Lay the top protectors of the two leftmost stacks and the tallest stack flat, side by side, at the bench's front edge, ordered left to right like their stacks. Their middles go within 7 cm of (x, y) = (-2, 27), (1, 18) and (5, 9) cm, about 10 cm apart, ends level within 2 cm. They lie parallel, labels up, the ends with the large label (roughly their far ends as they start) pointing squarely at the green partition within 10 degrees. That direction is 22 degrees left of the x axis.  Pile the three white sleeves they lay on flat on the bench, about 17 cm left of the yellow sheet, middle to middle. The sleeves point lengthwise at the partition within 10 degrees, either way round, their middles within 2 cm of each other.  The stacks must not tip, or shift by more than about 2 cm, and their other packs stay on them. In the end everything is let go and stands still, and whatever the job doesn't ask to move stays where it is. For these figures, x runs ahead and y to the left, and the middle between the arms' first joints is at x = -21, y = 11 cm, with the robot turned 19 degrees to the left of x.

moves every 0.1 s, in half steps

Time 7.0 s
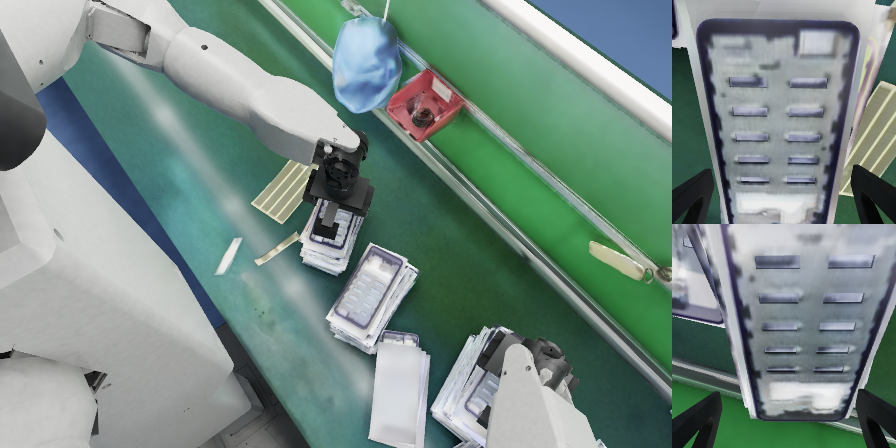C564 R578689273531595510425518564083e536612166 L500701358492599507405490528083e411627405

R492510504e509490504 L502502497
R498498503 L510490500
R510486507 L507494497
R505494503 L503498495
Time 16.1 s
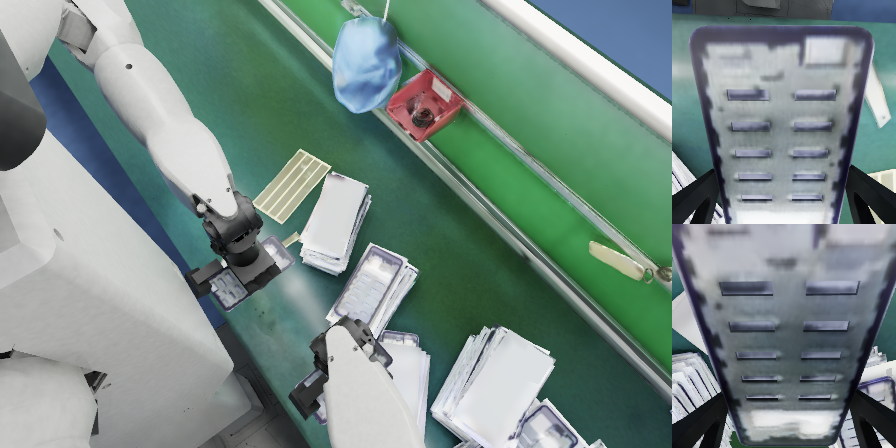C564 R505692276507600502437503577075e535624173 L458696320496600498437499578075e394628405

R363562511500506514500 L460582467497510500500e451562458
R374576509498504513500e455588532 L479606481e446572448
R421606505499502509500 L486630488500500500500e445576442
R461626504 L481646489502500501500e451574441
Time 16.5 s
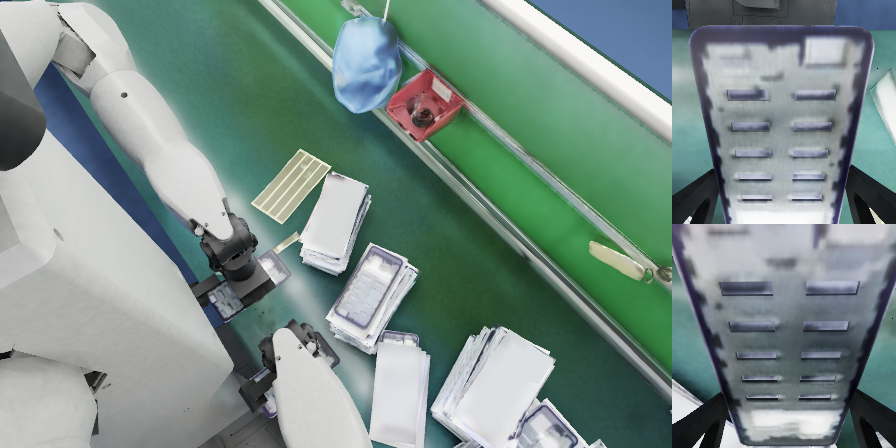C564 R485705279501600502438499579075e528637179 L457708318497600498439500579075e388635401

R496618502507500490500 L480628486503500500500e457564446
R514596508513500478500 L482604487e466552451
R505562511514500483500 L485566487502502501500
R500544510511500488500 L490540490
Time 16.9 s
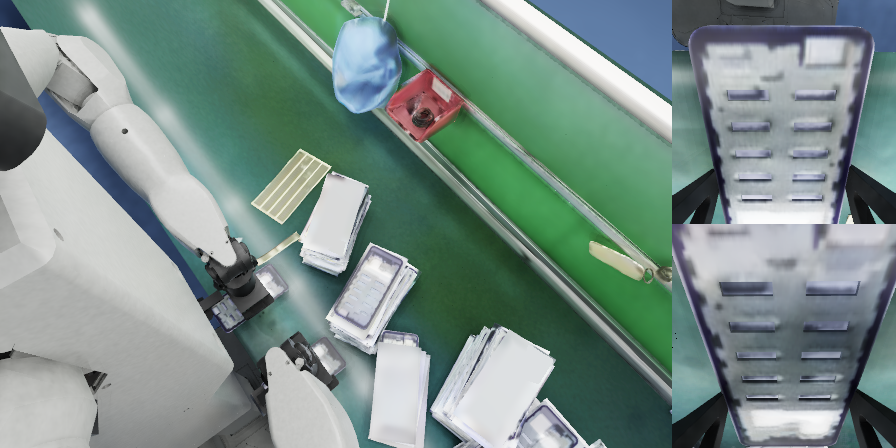C564 R488726280513599510439500579075e523643179 L453728317498600500439498579075e382645392

R498528506506500492500 L500520493501502498500
R497520505503500495500e481514496 L501516496e484516481
R498510503e485510494 L498510496e483514483
R491506499 L490510490
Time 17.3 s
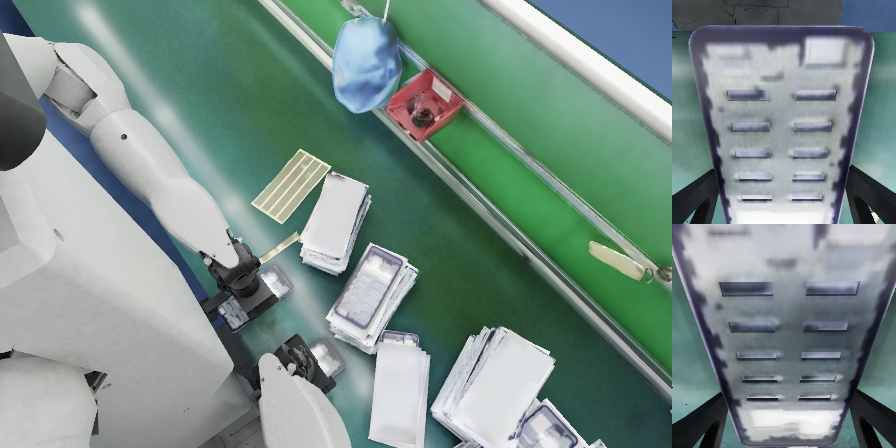C564 R488729280517598513439500580075e521645178 L456729318501600501439500579075e380646390

R494500501 L488508489
R496500502 L496504495
L495502497
L495502497
L497502498
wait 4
R500500500500500500515 L500500500501500498515
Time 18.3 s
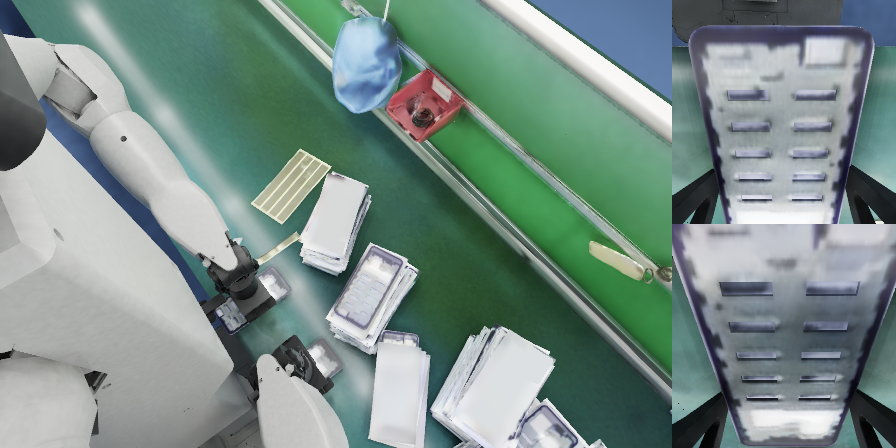C564 R487730280516598512439500579077e520645178 L455730317500600501439499579077e380647390

R500500500500500500515 L500500500501500498515
R500500500500500500510 L498500499500500500510
hold
hold
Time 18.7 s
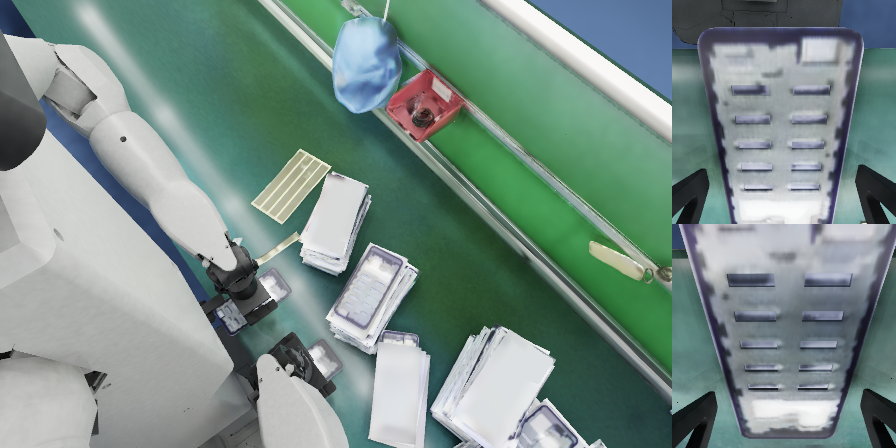C564 R487730280516598512439500579089e520645178 L455730317500600501439499580089e380647390

hold
R500478500499500502500 L502474501
R500456500497500505500 L503450502
R503414502493500510500 L521412512498492499500
R513386502490500510500 L539388535501484498500
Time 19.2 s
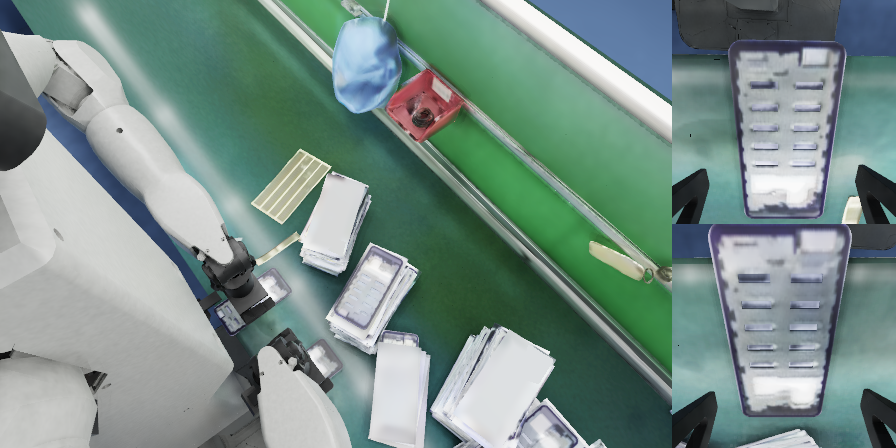C564 R484722279510599509439499579089e522643178 L454722315497600499438499579089e380646391

R526376518490498510500 L560378554505474496500
R533382533492496511500 L566380559506468499500
R557412565496486502500 L579400568504464501500
R574438589500474493500 L594414578506464499500
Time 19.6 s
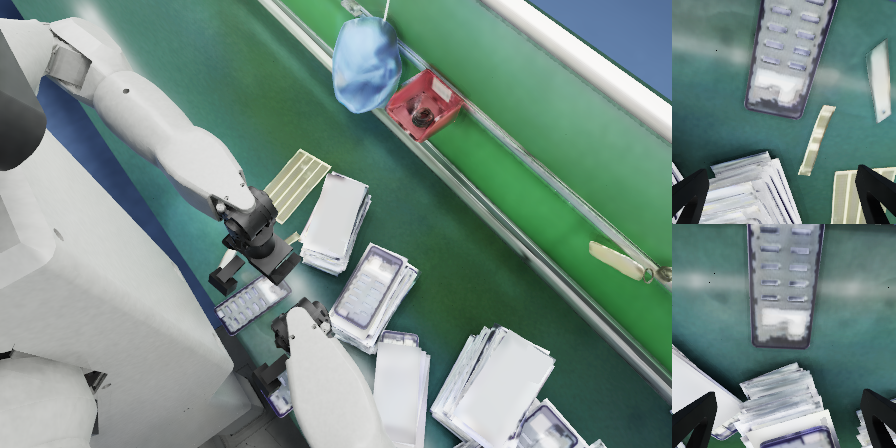C564 R493699287503600502433500574089e531639185 L468697329496600502421495561089e387640397

R580462605500470490500 L606442589507464500500
R582472609499470492500 L612462591507466500500e575468526
R587480610499470492500 L615476593506464502500e578464525
R583482607499472492500e553466598 L621474602506462502500e582462523
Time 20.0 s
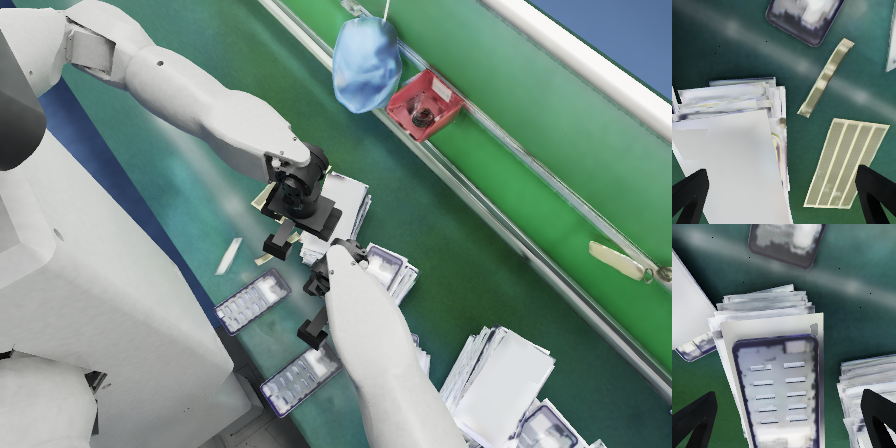C564 R506695304506600502420504559089e538638201 L484691343493600504410492543089e397636400

R566502580500480493500e545464578 L615488598507470497500
R555520565501484496500e535468561 L594500578505480496500
R541528539499492494500 L544528538500492500500
R521532512 L513544509e517486507
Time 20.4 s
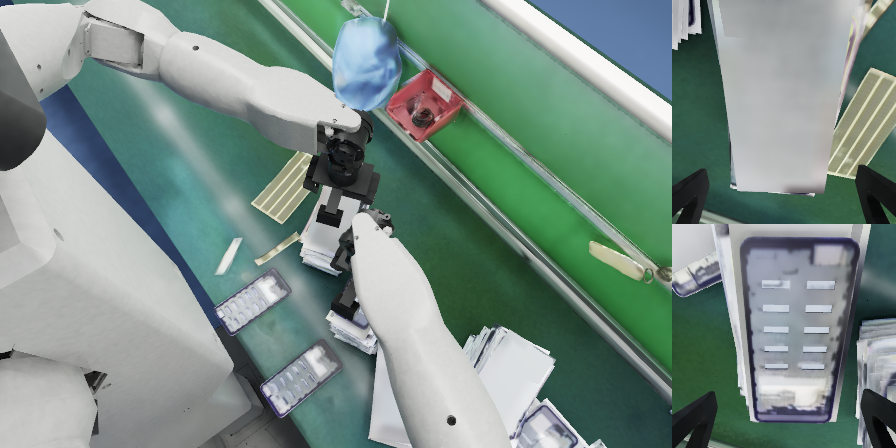C564 R519696318511599503414508551089e544633213 L502691360493600507404491527089e408633401

R497532498 L497538500e511478512
R495528494e510488507 L500522507
R501518498e516480509 L515502518503496495500
R509506504 L508506513
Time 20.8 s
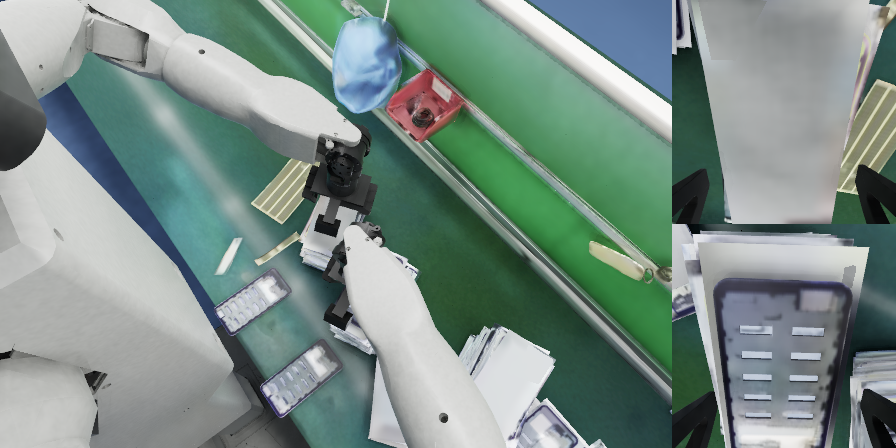C564 R515704316509600501413507549089e545633214 L501698358492600506404491528089e409631402

R516492511 L502504504e506484509
R507496505 L502500504e506484509
L504494508
L509490511
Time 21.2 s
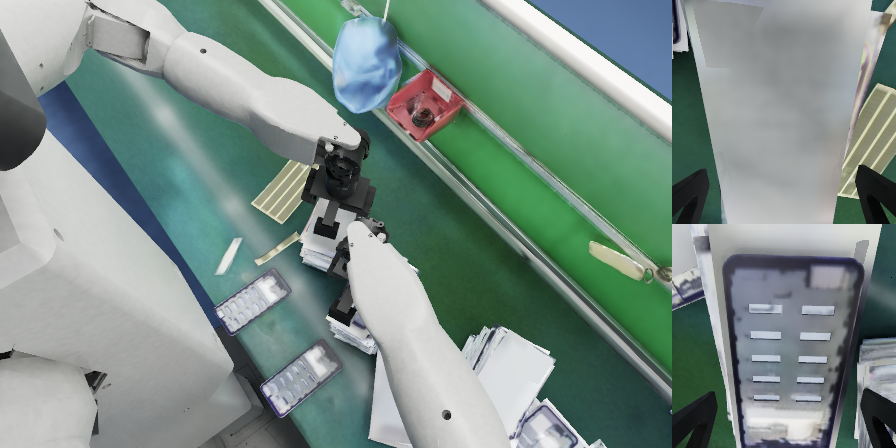C564 R517703317510599502414508550089e545632214 L501699358492599506404490528089e410630403

L505494506
L503498507
L504498505
L502498504
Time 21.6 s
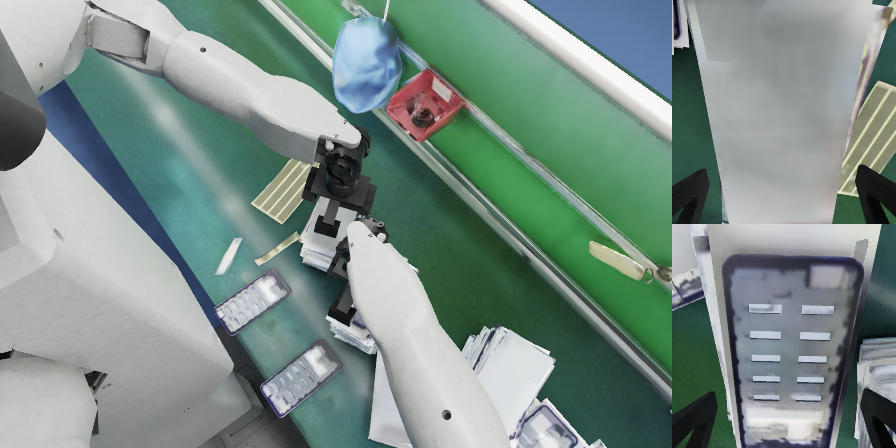C564 R517703317510599502414508550089e545632214 L501699358492599506404491528089e410630403

hold
hold
hold
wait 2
R503512500500504500495 L501512498
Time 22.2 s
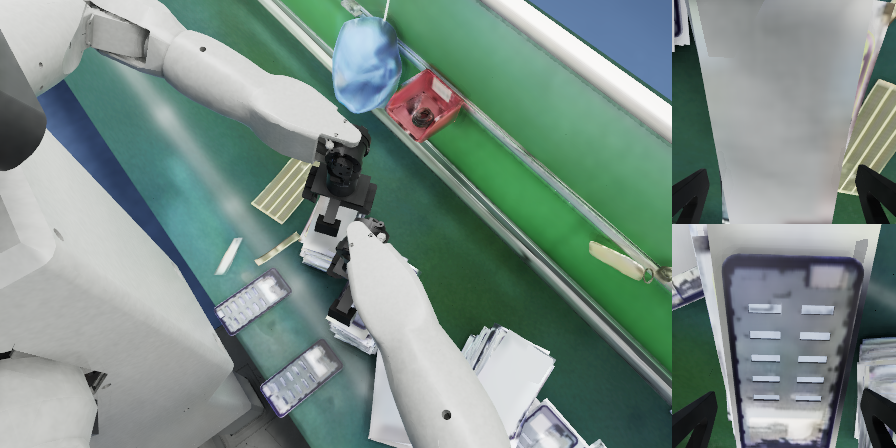C564 R517703317510599502414508550088e545632214 L502698359492600506404491527089e410629403

R503524500502506501495 L503524500
R503520500 L500522500
R495512497 L497512498
R497504498 L496506492e506496502
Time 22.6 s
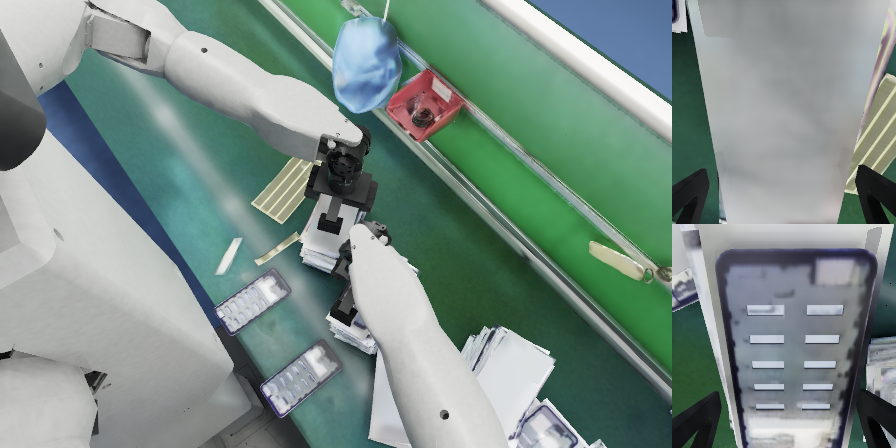C564 R518706317510599503415507552084e545633214 L502700361493600507404492526089e409630403

L496504492e506494502
L499500494
L504496501
L503496500
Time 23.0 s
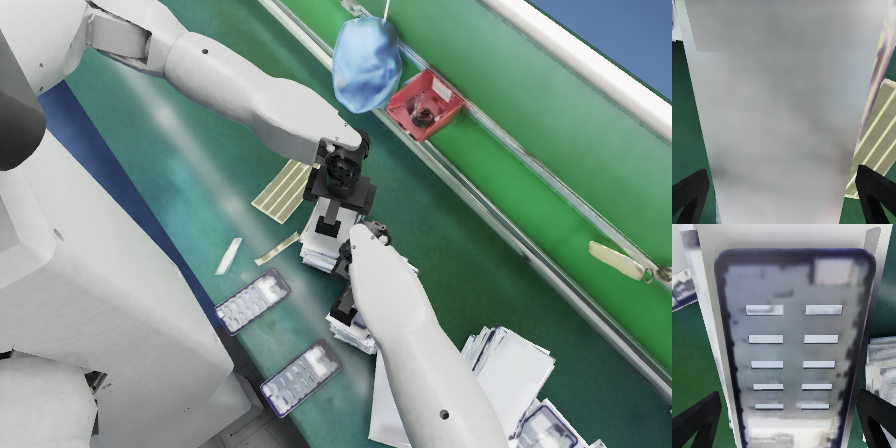C564 R518706317510599503415507552084e545633214 L501702360492599506404491527089e410629403

hold
hold
hold
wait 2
R500508500 L500510500
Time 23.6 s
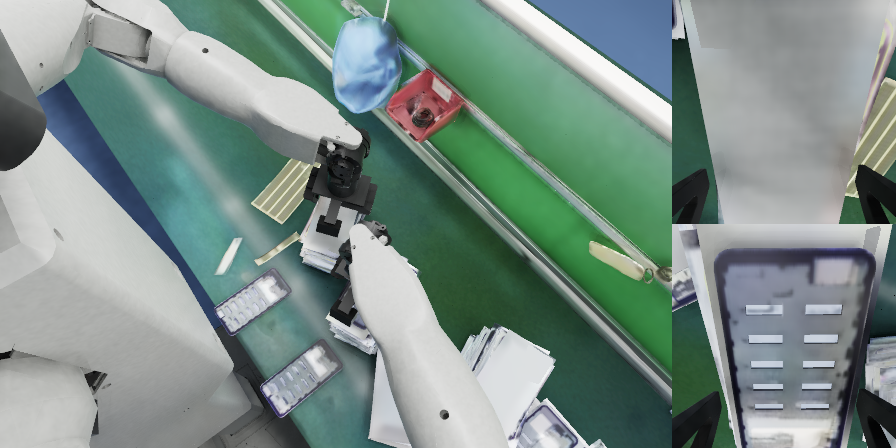C564 R518706317510599503415507552084e545633214 L502701360492600506404491527089e410629404

R499518502 L500518500
R499514502 L498516499
R497506500 L498508499
L498504499
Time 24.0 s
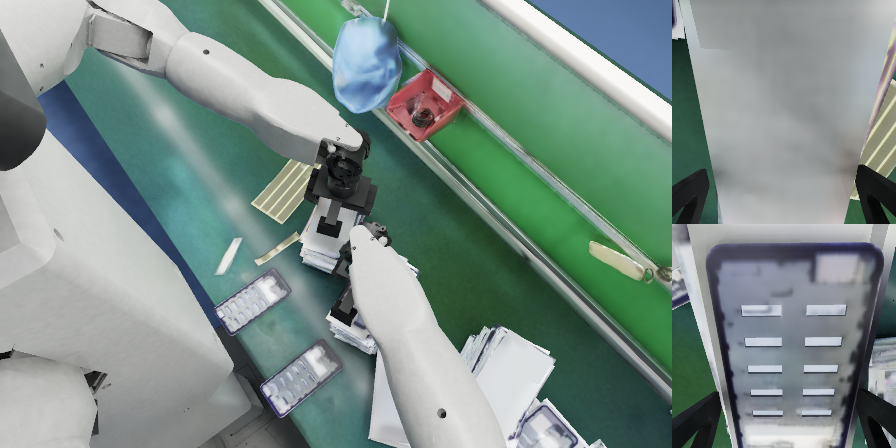C564 R518708318510599503415507553084e544634214 L502702360493600506404491526089e410629403

L498504499
hold
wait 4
R499502502 L500504500
R499504502 L499506502
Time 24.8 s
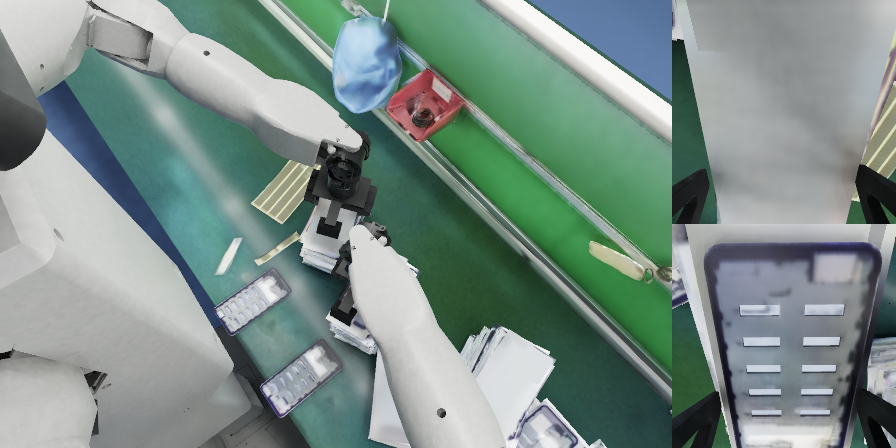C564 R518708318510599503415507553084e544634214 L502703360493600506404491527089e410630403

L497504500
hold
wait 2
R503502500
R503504500
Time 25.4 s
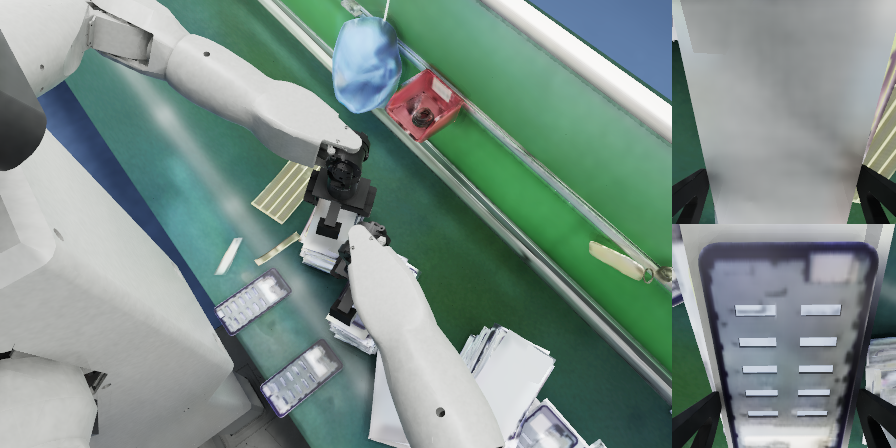C564 R518708318510599503415507552084e544634215 L502704360493600506404491527089e410630403

hold
hold
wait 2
R500500500500500500495 L502500501500500500495
R500500500500500500495 L502500501500500500495
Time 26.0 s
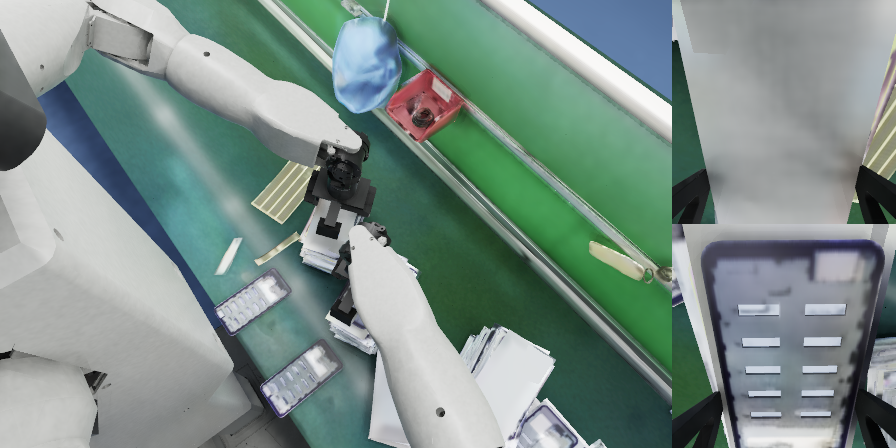C564 R518708318510599503415507553080e544634215 L502704360493600506404491527086e410630403

R498500499500500500491 L500500500500500500491
R500500500498500499491 L500500500500500500491
R500500500500500500491 L500500500500500500491
R500500500500500500495 L500500500500500500495
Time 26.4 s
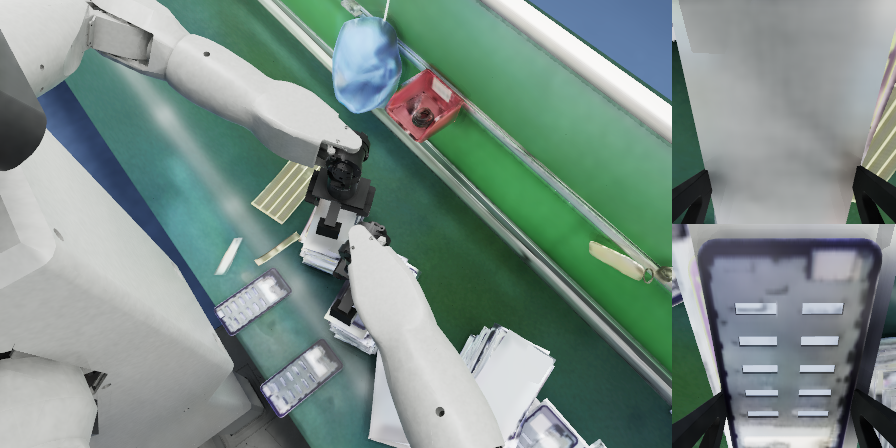C564 R518708318510599503415507553075e544634215 L502704360493600506404491527084e410630403

R500500500500500500495 L500500500500500500495
R498488499500500500495 L501488498500500500495
R498476499500500500505 L501476498500500500505
R497462500 L504462498
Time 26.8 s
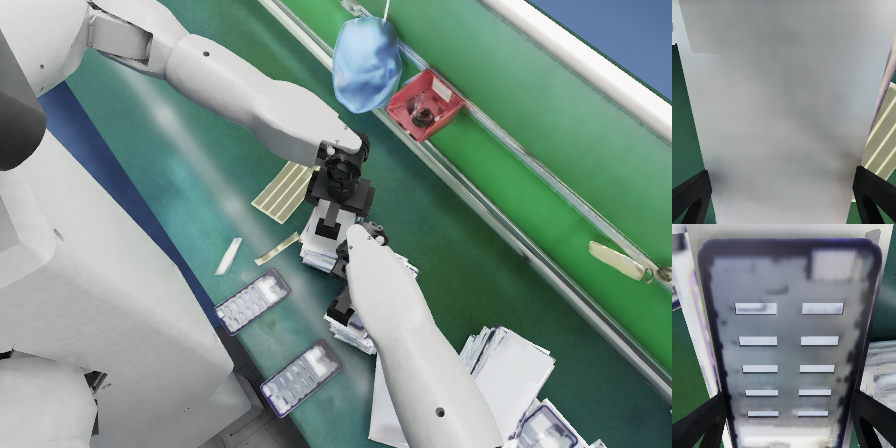C564 R516707318509600502415506552075e544634215 L501702359492600506404491527084e410629403

R498456499 L507452497
R504468501 L508464503e510474514
R509484504 L504484505e508480510
R507496500 L501496506
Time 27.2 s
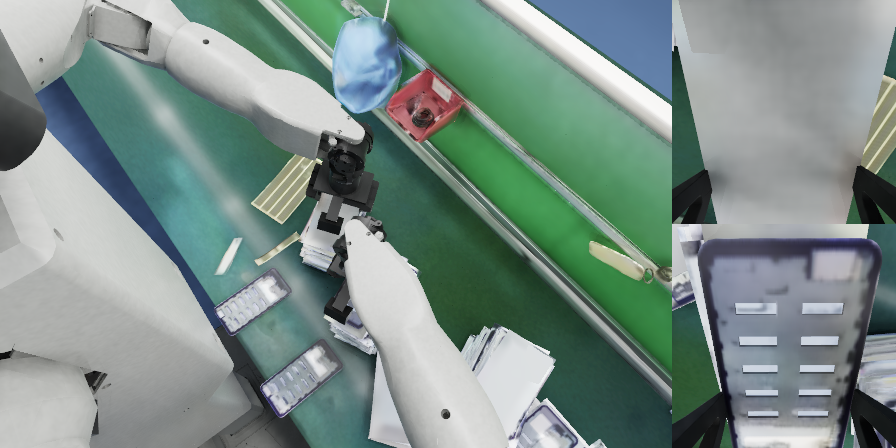C564 R515702318509600503415506552075e545632214 L503696359493600506404491527084e412626405

R506496499
R504496501
R504498501
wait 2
R498478499 L483498520500506500500
